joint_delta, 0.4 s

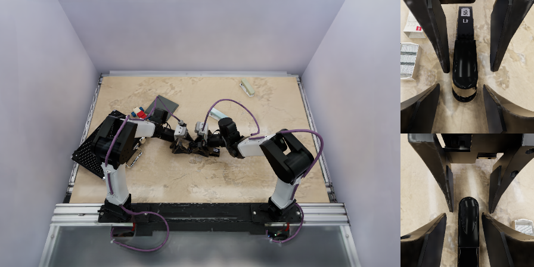R joints 35 105 43 31 -42 -22, 283 21 60, 13 91 -38, 99 -15 -1, 47. L joints -19 115 58 -10 67 65, 299 48 29, -17 -92 -36, -98 18 2, 61. Camera -135 4 957, 47 0 -88, 0 -100 0

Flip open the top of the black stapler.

R509525519512523512501 L495505494504485502500
